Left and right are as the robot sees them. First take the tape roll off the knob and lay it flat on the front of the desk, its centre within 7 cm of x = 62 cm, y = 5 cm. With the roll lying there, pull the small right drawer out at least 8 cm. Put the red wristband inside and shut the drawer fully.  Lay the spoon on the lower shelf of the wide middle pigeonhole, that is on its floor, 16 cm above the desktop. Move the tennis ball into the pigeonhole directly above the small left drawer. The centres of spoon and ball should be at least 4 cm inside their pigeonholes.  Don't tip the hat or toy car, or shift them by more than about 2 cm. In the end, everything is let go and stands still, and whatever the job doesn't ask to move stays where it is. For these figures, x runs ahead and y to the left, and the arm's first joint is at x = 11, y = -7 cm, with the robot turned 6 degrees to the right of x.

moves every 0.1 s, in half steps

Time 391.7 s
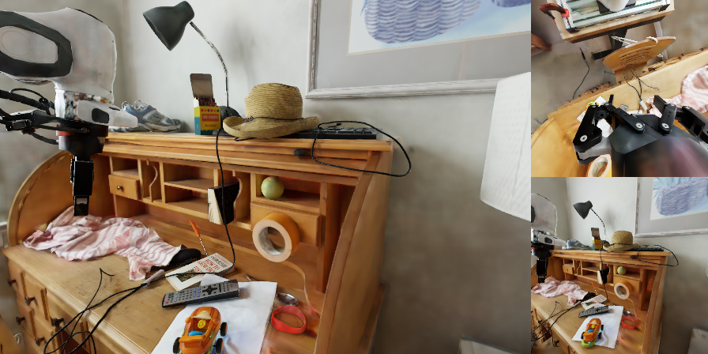C511 R406542370483599497442492581089e329437299

R524504502508494493467
R546510503515488485467
R582516504527480476469
R605524500532476470480
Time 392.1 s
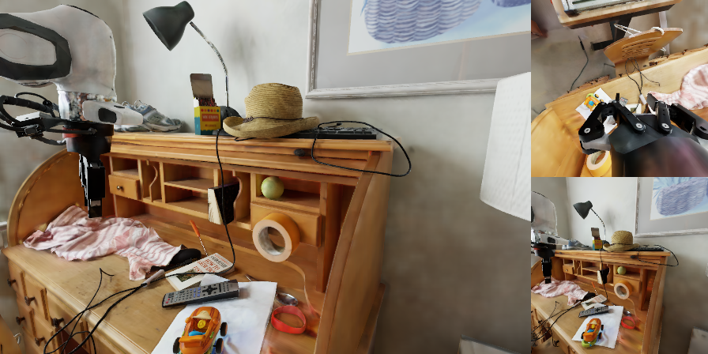C511 R411542371489599503438491578065e330437299

R619528499537472466490
R625530500541470463500
R627530506542468461500
R628530508542466461500
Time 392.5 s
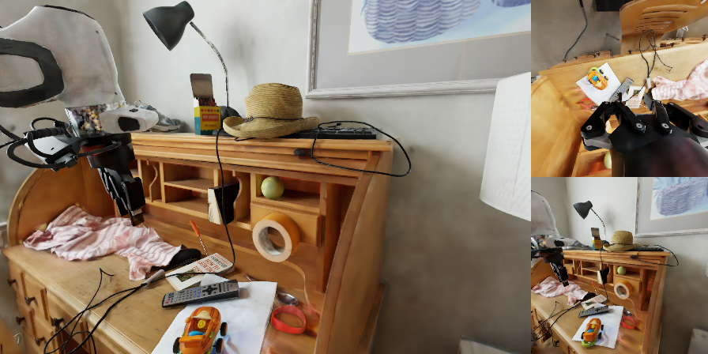C511 R433546372507596526424489564055e334437299

R628530511543466460500
R620528511539470462500
R597524505526478469500
R596520507524480470500
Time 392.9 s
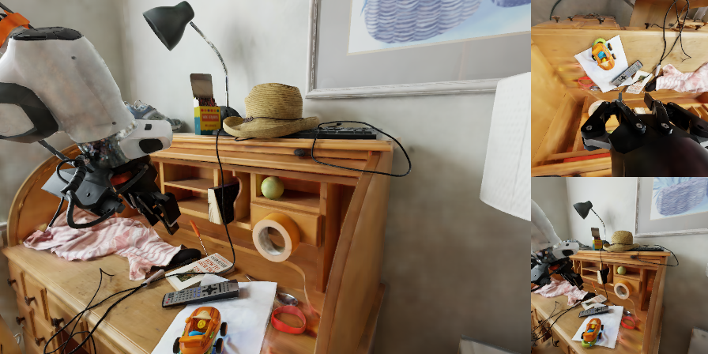C511 R448550372517587547414490550055e343437303

R583510511516484475500
R595512513520484472500
R585510512516488475500
R604522518523490474500
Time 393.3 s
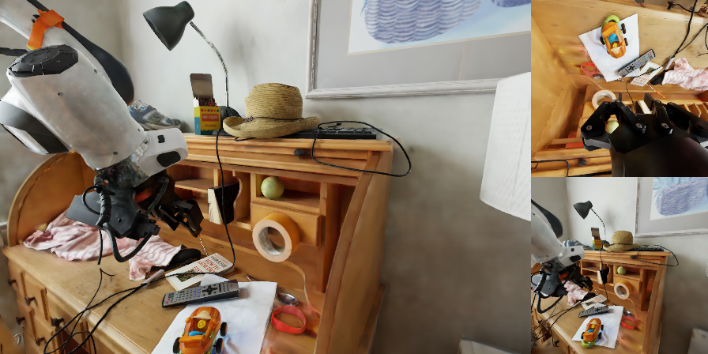C511 R459552373524578558410495544055e349439311

R583518518518492480500
R609526526525494475500
R636540535533502473500
R663552544541508470500
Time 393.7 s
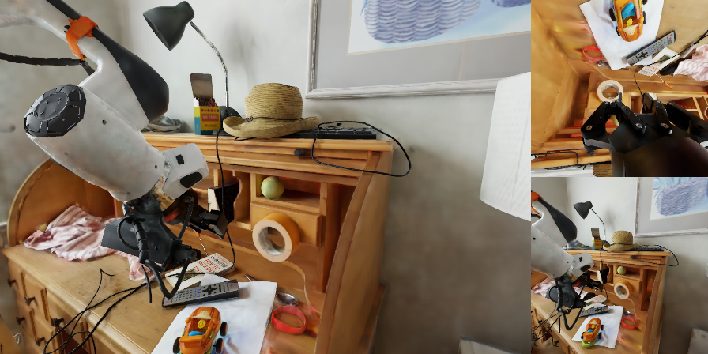C511 R472555378532564570410497544055e359444323

R679566543542514468500
R682576547541516470500
R662574545535514474500
R642564544531510476500
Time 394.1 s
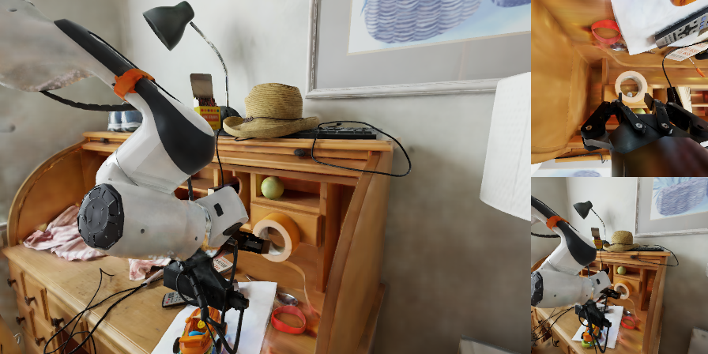C511 R494564384546543578414498551055e375458337

R599540531520506484500
R563518518513502489500
R536498509507500492500
R522484505504500493500
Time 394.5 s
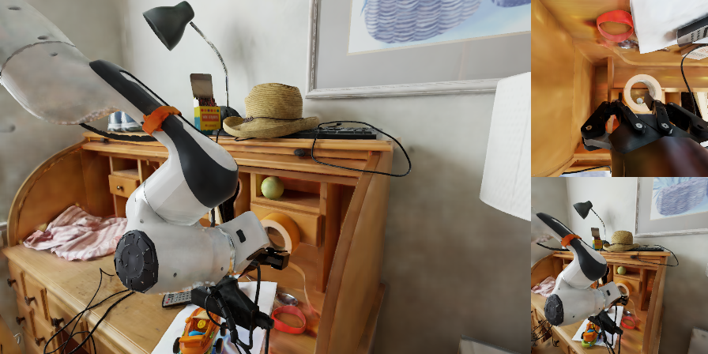C511 R503570387548537579415499553055e383467342

R517480502504502493500
R512484500505502496500
R507492499
R504496497
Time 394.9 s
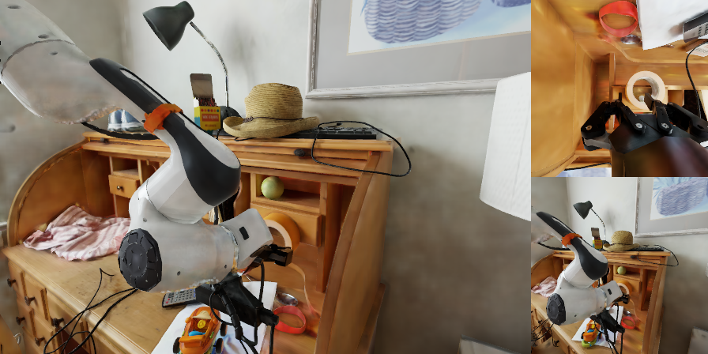C511 R505568387550535579415499553055e383467341

hold
hold
R496498503
R496498503
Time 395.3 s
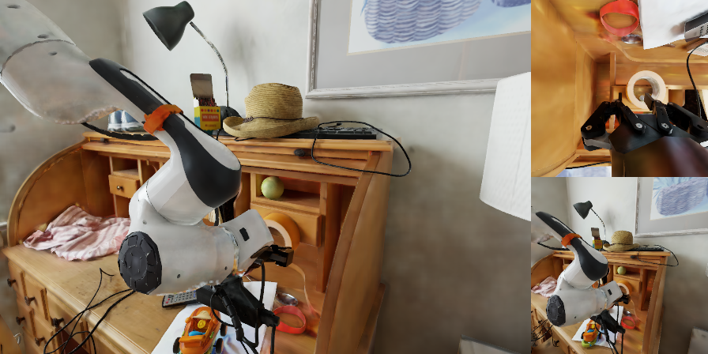C511 R505568387550534580415500553055e384467341

R497498501
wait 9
R508508518
R520514538
R535520565
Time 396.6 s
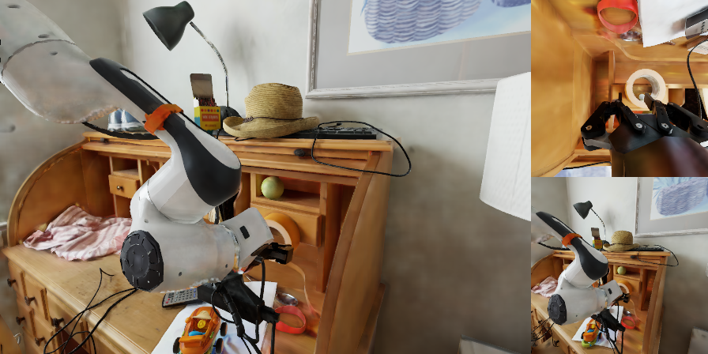C511 R505567388550534580415499553055e383467341

R550532580
R555544578
R555550571494502503500
R548550554494502503500
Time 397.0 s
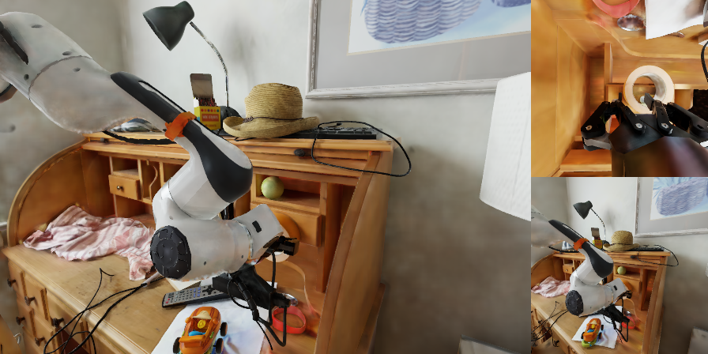C511 R509568399549532581414500552055e386472344

R543544542494504503500
R534536525495504504500
R525528516495504504500
R519524511495504504500
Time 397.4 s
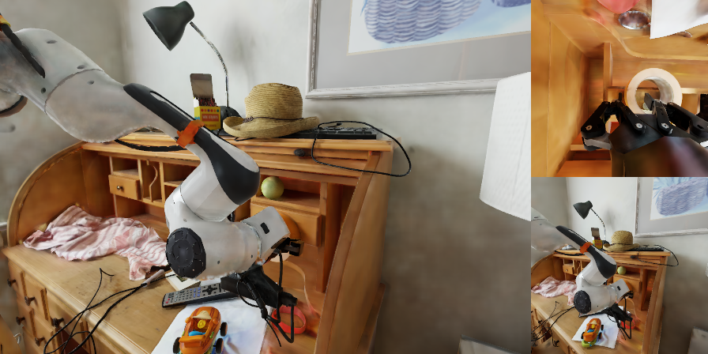C511 R512571403549532581414501551055e388477346

R517522507495504504500
R515520506495504504500
R515522506495504504500
R511520506498504504460
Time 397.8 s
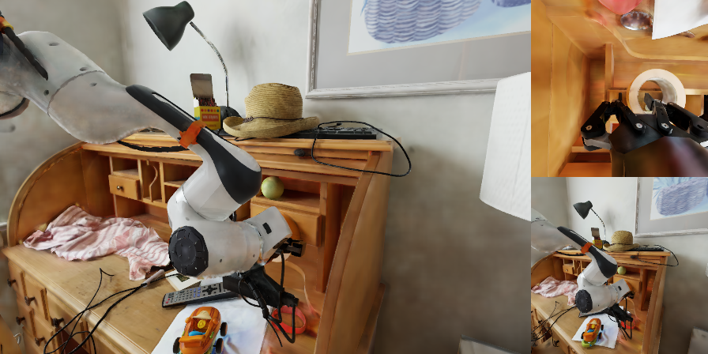C511 R514572403549534580415500552054e388478347

R505516507499502502460
R503510506499502502460
R501502503500500500460
R500496500500500500469
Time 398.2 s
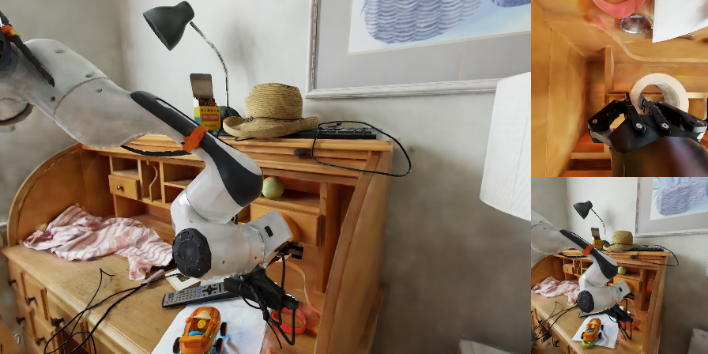C511 R514574404549535580415500553024e389480348

R495492497500500500477
R495492497499500497477
R495492497499500497477
R495492497
R495492497
R495492497
R495492497
R496484495
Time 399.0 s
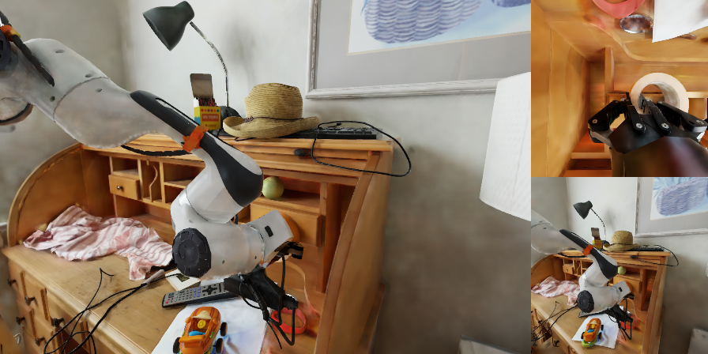C511 R514574404550535580415499553023e389480348

R493478496
R483472486
R472464476
R456460455
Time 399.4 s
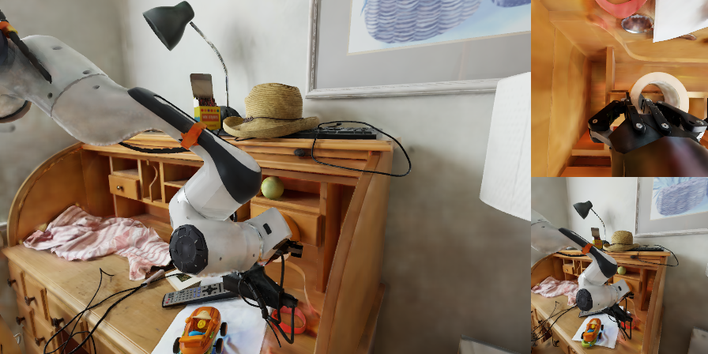C511 R514573403551535579416501554023e388478347

R442458439
R434460434
R428462436504494500490
R438466459506492501490
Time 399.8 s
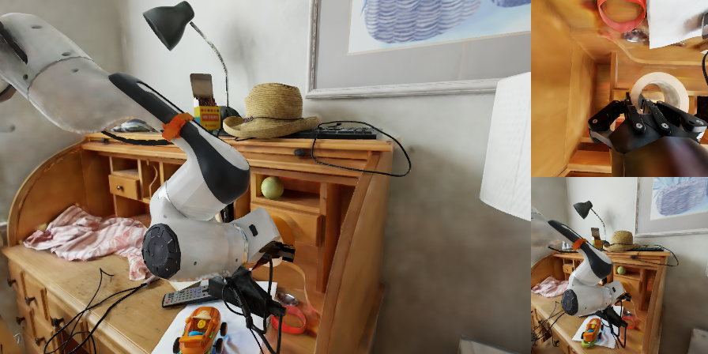C511 R509571393553537577417502556023e385472344

R452468479506492501490
R464472494506490501490
R473474503506490501490
R477476505507490499490
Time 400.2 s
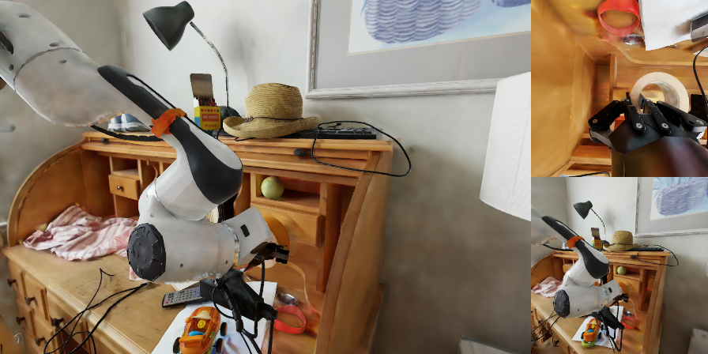C511 R506570391552537577417502556023e383469343

R479476505507490499490
R484478500506494501490
R490482497
R495488497
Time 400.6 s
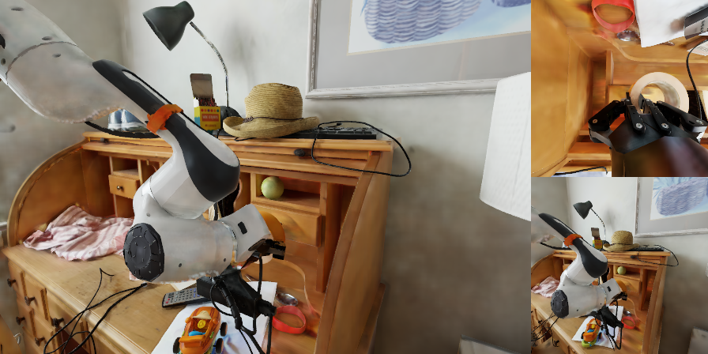C511 R504567392550535579415501553023e382467342

R499494497
hold
R504504500
R504504500
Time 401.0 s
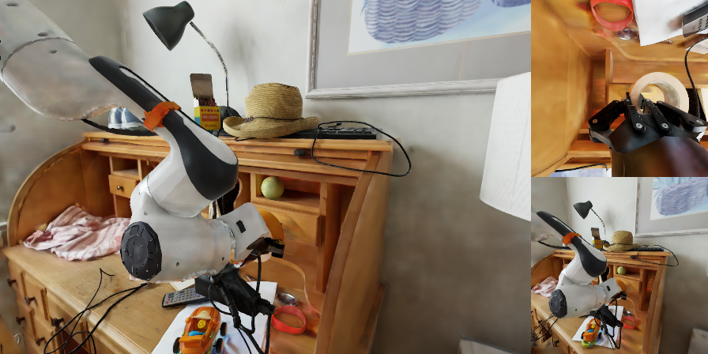C511 R503567391550534580415500553023e382466341

R504504500
R504504502
R504504502
R504504502
R504504502
R504504502
R477506501488498505490
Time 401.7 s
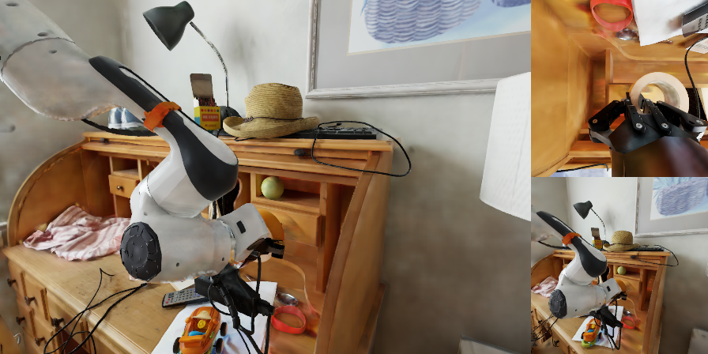C511 R503567391549535580415499553023e382466341

R450506500478496511490
R412504495464496519490
R379496493453496524490
R350486491446496528490
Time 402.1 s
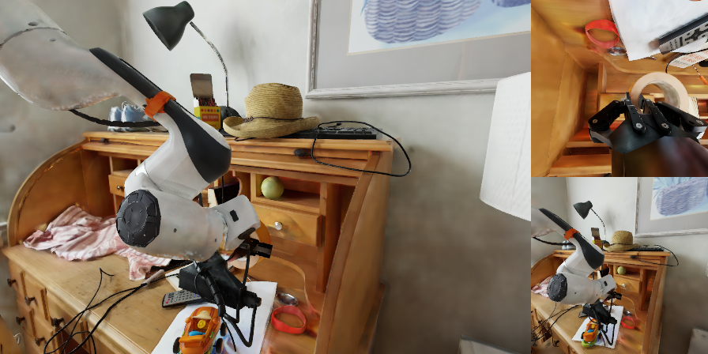C511 R495571391542550576413500549023e378463341

R332480486443498528490
R326482485443498528490
R324488484443498528490
R327498496446500528490
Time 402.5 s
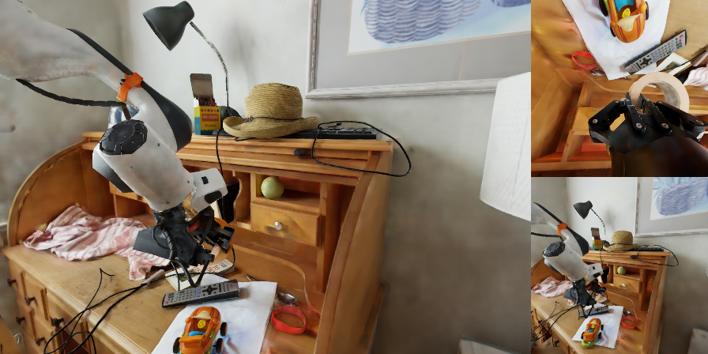C511 R472571392528577558410499545022e364451338

R335506506450504525490
R383504505465506515490
R387512518468508512490
R385520526466510513490
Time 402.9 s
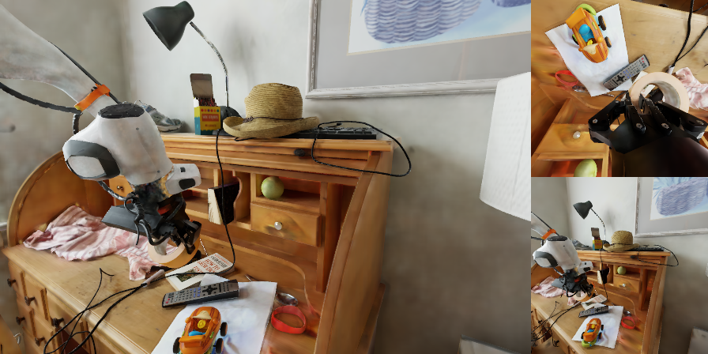C511 R448574396515593535410498544022e353446336

R370526541460510515490
R356530558458508518490
R350532566459508521490
R357532565459508521490
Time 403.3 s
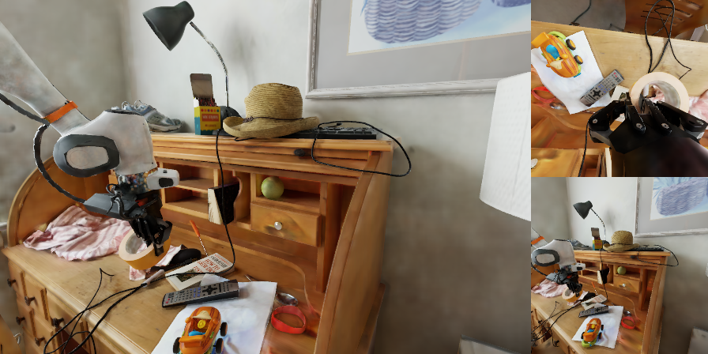C511 R423580404503599513412497547022e347446339

R371536564455510519490
R381536567454508518490
R384540574454508518490
R381544581452506517490
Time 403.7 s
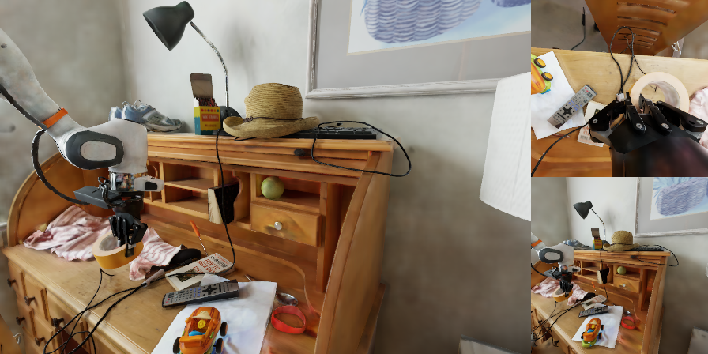C511 R400586412489599490414496550022e341450348

R386552579455504516490
R392558577458504514490
R409572566469504510490
R422582560477504508490
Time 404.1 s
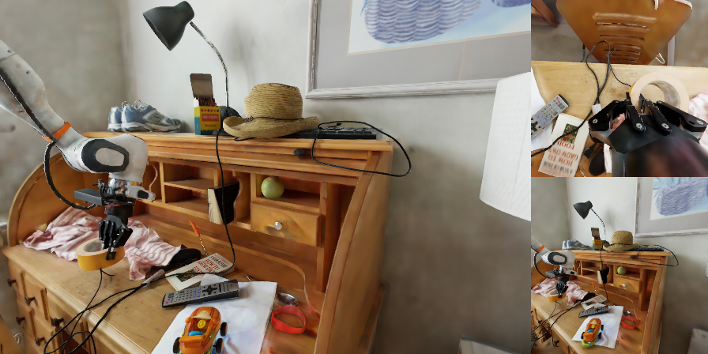C511 R383594420482594470414500551022e338460361

R442584548488504505490
R458580539495504504490
R475562529
R487548527
